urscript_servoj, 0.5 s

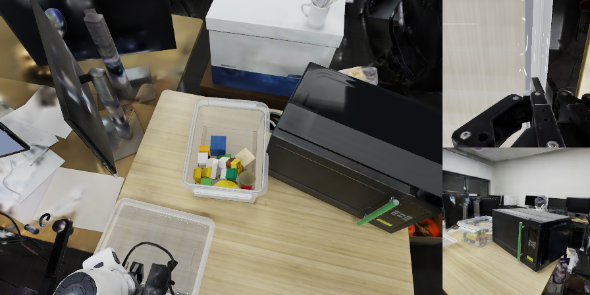R joints 10 -13 47 -172 22 165 -56, 217 233 59, 7 -1 -100, -100 -3 -7, 10. Camera 244 18 889, 46 13 -88, 27 -96 0
servoj([0.1763, -0.2279, 0.8170, -3.0015, 0.3907, 2.8817, -0.9788])
rq_move(226)

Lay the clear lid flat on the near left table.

servoj([-0.0893, -0.0875, 0.9838, -2.9944, 0.1083, 3.0120, -0.7727])
rq_move(255)
